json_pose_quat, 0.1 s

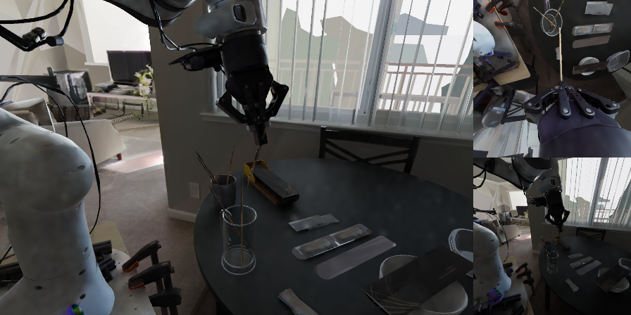R 341 -148 405, 5 -30 -95, 96 -26 13, 4. Camera 52 -504 562, 51 76 -39, 83 -56 1
{"arm": {"position": [0.341, -0.148, 0.405], "rotation": [0.135, 0.790, 0.594, -0.072], "gripper": 0.004}}

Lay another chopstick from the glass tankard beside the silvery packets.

{"arm": {"position": [0.401, -0.143, 0.425], "rotation": [0.092, 0.791, 0.602, -0.061], "gripper": 0.000}}
